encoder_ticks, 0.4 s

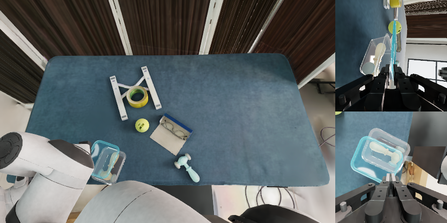R joints 42 13 22 -115 -8 127 104, 276 273 210, 3 -1 -100, -99 -16 -2, 1. L joints 14 23 45 -152 -62 87 43, 261 343 101, 45 -85 -28, 13 -25 96, 7. Camera 208 -24 870, 39 1 -92, 2 -100 0
2525,2197,2296,741,1956,3490,3227,1,2212,2311,2562,314,1340,3038,2540,7

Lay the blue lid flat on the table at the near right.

2517,2181,2303,733,1987,3481,3208,0,2204,2250,2581,280,1377,3045,2515,0
